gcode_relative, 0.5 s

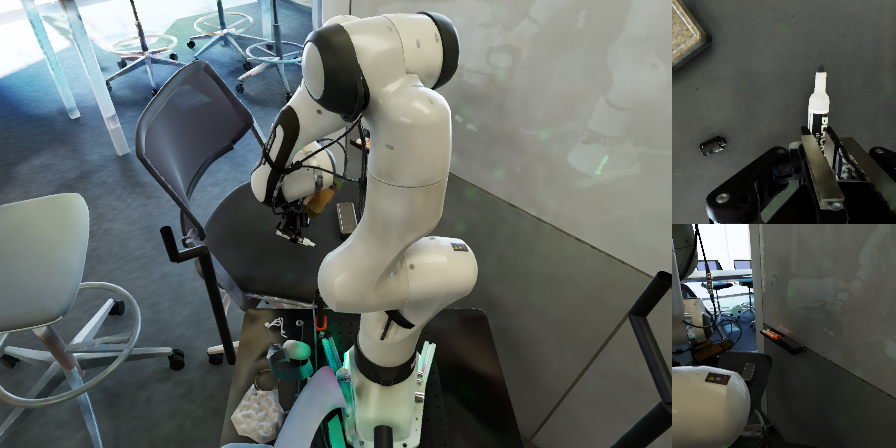R 370 219 35, -2 1 -100, -90 43 2, 17. Camera -474 89 895, 72 2 -69, 4 -100 1

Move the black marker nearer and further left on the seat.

G91 G1 X-1.2 Y0.8 Z-22.5 A0.0 B0.0 C0.0 S0.0
